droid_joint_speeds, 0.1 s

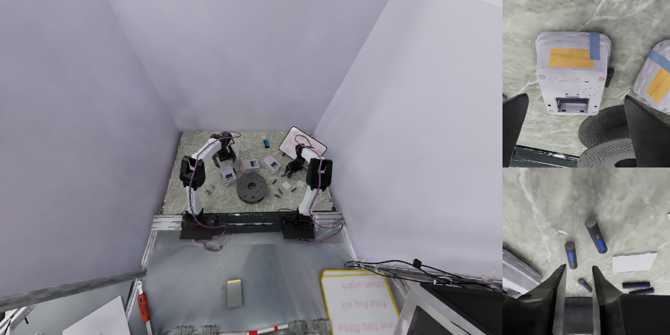R joints -4 115 80 -58 -5 59, 336 -282 38, -5 9 -99, -89 -46 1, 24. L joints -20 117 99 -65 -6 -46, 369 163 102, 15 6 -99, 44 -90 2, 96. Camera -160 12 972, 50 -3 -87, 1 -100 3

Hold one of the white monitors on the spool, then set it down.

[-0.13, -0.01, -0.17, 0.23, -0.20, -0.12, 0.75, 0.25, 0.81, 1.04, -0.79, 0.50, 0.28, 0.01]
